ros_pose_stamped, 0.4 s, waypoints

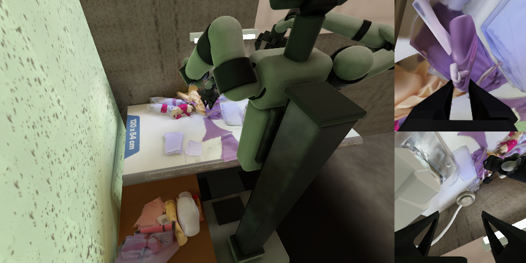R 355 -169 352, 28 3 -96, 63 75 21, 89. L 472 53 25, -1 0 -100, -81 -58 1, 30. Camera -414 352 741, 69 -18 -70, -25 -97 0
right_pose: {position: {x: 0.3545, y: -0.1688, z: 0.3523}, orientation: {x: 0.347, y: 0.927, z: 0.063, w: 0.127}}
right_gripper: {position: 0.0889}
left_pose: {position: {x: 0.4717, y: 0.0528, z: 0.0254}, orientation: {x: 0.889, y: -0.457, z: -0.006, w: 0.002}}
left_gripper: {position: 0.0296}

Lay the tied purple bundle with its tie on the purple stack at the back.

left_pose: {position: {x: 0.4735, y: 0.0523, z: 0.0242}, orientation: {x: 0.887, y: -0.461, z: -0.005, w: -0.003}}
left_gripper: {position: 0.0407}
